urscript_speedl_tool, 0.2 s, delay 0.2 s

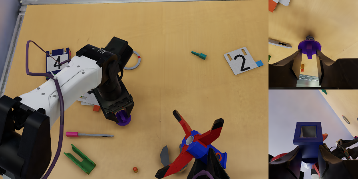R 96 714 166, 27 27 92, -66 75 -3, 31. L -121 808 313, 0 100 0, 89 0 45, 31. Camera 854, -9 90 43, 99 10 0

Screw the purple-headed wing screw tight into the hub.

speedl(in_tool([0.000, 0.000, 0.000, 0.00, 0.00, 0.00]), a=5) # right
rq_move(206) # right
speedl(in_tool([0.005, -0.003, 0.003, 0.02, 0.03, -0.04]), a=5) # left
rq_move(255) # left
